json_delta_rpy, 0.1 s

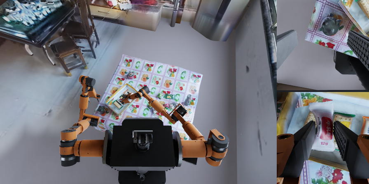R 513 183 100, 26 50 -82, 88 -47 -1, 28. L 453 408 209, -2 1 -100, 1 -100 -1, 72. Camera -143 2 1418, 49 2 -87, 1 -100 -2

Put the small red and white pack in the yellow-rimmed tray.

{"right": {"position": {"x": 0.4, "y": -0.7, "z": -5.0}, "grip": 0.34}}
